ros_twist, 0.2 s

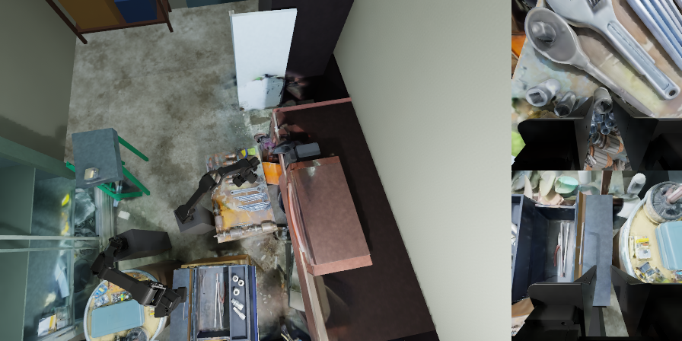R 373 39 287, 38 -16 -91, -33 -94 2, 20. L -112 625 36, 1 -2 -100, 39 -92 3, 24. Camera 292 529 1458, -28 12 -95, 41 91 0

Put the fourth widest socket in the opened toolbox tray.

right_twist: {linear: {x: 0.000, y: 0.000, z: 0.000}, angular: {x: 0.00, y: 0.00, z: 0.00}}
right_gripper: {position: 0.020}
left_twist: {linear: {x: 0.000, y: -0.002, z: 0.024}, angular: {x: 0.00, y: 0.00, z: 0.00}}
left_gripper: {position: 0.000}
